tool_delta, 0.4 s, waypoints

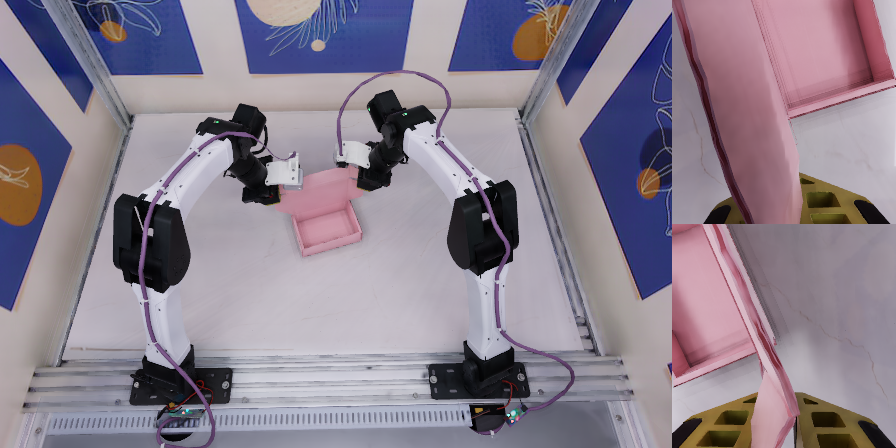R 55 826 608, -39 91 13, 9 -10 99, 14. L -139 828 562, 36 93 6, 2 6 -100, 2. Camera 955, 0 86 51, 100 0 0

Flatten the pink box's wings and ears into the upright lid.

R500495503517500469494 L500500500500500500498
